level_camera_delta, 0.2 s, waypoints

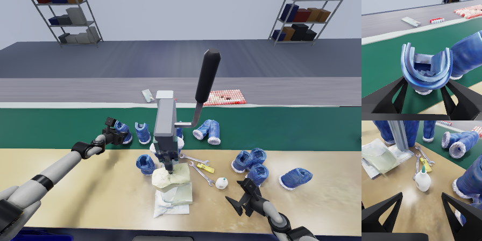R 222 667 168, -56 58 59, 72 0 69, 88. L -355 657 481, 30 56 77, 93 0 -37, 65. Camera 739, -1 76 65, 100 2 0

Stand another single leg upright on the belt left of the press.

R500500500500500500502 L502503504500500500459
